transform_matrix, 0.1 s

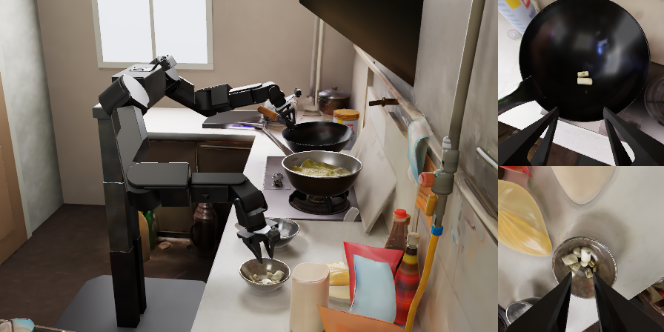R 478 -500 99, 27 -5 -96, -78 -59 -19, 31. L 517 500 227, 51 18 -84, 32 -95 -1, 68. Camera 567 -1764 830, -10 93 -34, 99 11 0
right matrix: 0.562 -0.783 0.267 0.478 -0.803 -0.594 -0.051 -0.500 0.198 -0.186 -0.962 0.099; gripper: 0.031
left matrix: 0.800 0.319 0.508 0.517 0.265 -0.948 0.178 0.500 0.539 -0.008 -0.843 0.227; gripper: 0.068

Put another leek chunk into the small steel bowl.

right matrix: 0.547 -0.801 0.242 0.478 -0.818 -0.573 -0.049 -0.510 0.178 -0.171 -0.969 0.070
left gripper: 0.069
